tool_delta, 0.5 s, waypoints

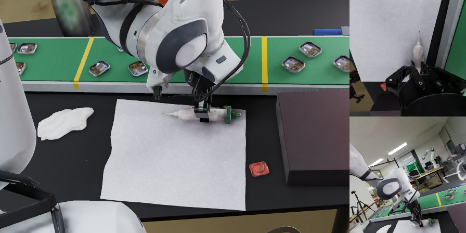R -9 726 617, -1 100 0, 12 0 99, 26. Camera 748, -8 76 64, 99 11 0

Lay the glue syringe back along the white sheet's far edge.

R499500500500500500515
